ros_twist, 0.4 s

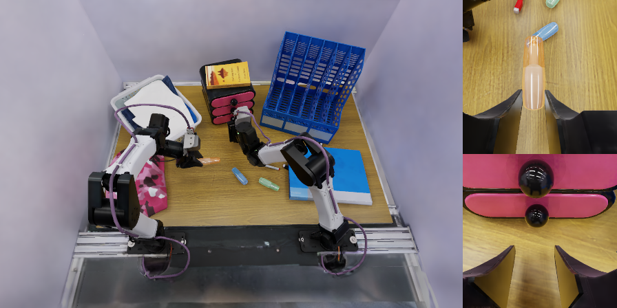R 473 12 41, 92 26 -30, 27 -96 1, 46. L 266 148 132, 2 -88 -47, -100 -2 0, 25. Camera -164 42 953, 48 -1 -87, -1 -100 0

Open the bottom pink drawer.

right_twist: {linear: {x: 0.002, y: 0.001, z: 0.000}, angular: {x: 0.00, y: 0.00, z: 0.00}}
right_gripper: {position: 0.046}
left_twist: {linear: {x: 0.000, y: 0.000, z: 0.000}, angular: {x: 0.00, y: 0.00, z: 0.00}}
left_gripper: {position: 0.000}
